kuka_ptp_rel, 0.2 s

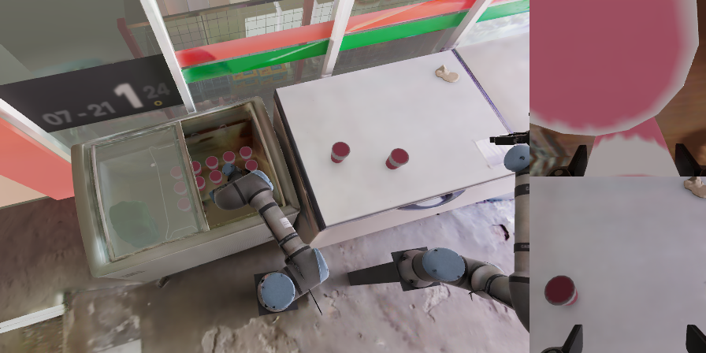R joints -115 -69 -107 -67 104 -24, 378 -554 971, 50 3 -86, 4 -100 -2, 87. L joints -68 -188 -54 -38 65 293, 690 322 60, -1 -45 -89, 100 1 -2, 79. Camera 3 350 1839, 38 -6 -92, -15 -99 0

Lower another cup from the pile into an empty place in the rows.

R: GRIP(87.2)
L: PTP_REL {A1 -0.12, A2 0.52, A3 -0.73, A4 0.19, A5 0.16, A6 -0.11}
L: GRIP(39.1)
